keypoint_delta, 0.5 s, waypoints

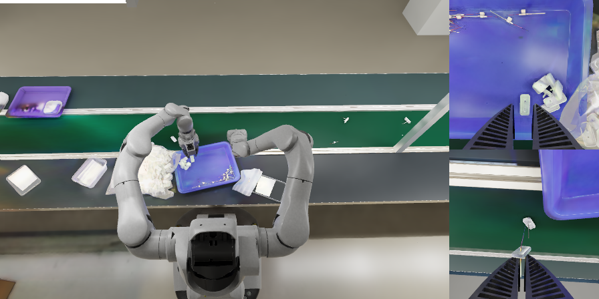R 81 1218 887, 0 68 73, -100 5 -4, 7. L -164 1263 757, 2 100 1, -96 2 -26, 29. Camera 1326, 1 85 53, 100 -1 0

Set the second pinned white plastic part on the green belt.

R546567556536479508552486511 L503519498491499497500500497
